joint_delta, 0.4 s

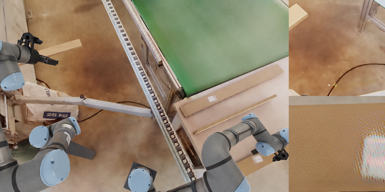R joints -133 -141 -65 -65 82 92, 450 -965 9, -10 -9 -99, -70 71 0, 87. L joints -45 -52 -110 -85 70 41, 374 361 432, 50 0 -87, 1 -100 0, 88. Camera 44 -314 1187, 38 15 -91, 37 -93 0

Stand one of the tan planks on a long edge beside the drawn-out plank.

R490498504499499489501
